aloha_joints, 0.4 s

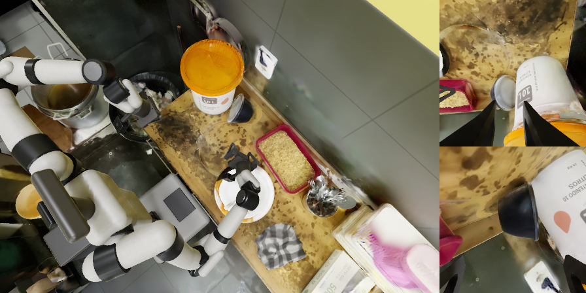R joints -1 31 2 -126 -111 -66 -2, 490 -94 137, 54 67 -52, -43 74 51, 89. L joints -82 88 -54 -137 -17 -55 -67, 297 149 339, 30 -5 -95, 16 99 0, 25. Camera 253 -237 1101, 18 21 -96, 77 -63 1
[-1.434, 1.532, -0.934, -2.393, -0.292, -0.966, -1.165, 0.28, -0.019, 0.537, 0.041, -2.198, -1.937, -1.146, -0.033, 0.99]

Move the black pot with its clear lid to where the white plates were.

[-1.476, 1.726, -0.834, -2.215, -0.333, -1.306, -0.966, 0.28, -0.402, 0.450, -0.384, -1.768, -2.185, -0.879, 0.094, 1.00]
